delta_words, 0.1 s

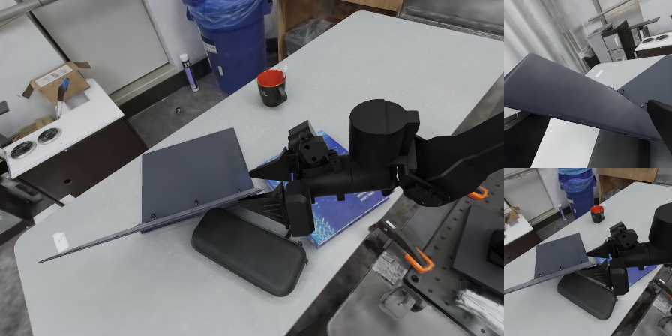R -44 320 199, -99 15 3, 10 46 88, 85. Camera 516, -11 80 59, 99 14 0

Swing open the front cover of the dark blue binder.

R right 3 down 10 near 9 tipaway 3 tipright 1 open 1
